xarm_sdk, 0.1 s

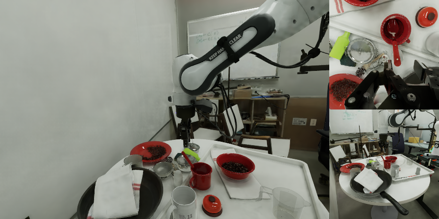R 718 -35 205, 0 0 -100, -32 95 0, 43. Camera 456 480 497, 56 -79 -24, -83 -56 -7
arm.set_servo_cartesian([717.8, -34.8, 205.4, 180.0, -0.2, -161.5])
arm.set_gripper_position(441)

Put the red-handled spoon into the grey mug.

arm.set_servo_cartesian([719.1, -34.2, 189.7, 180.0, -0.1, -161.6])
arm.set_gripper_position(445)
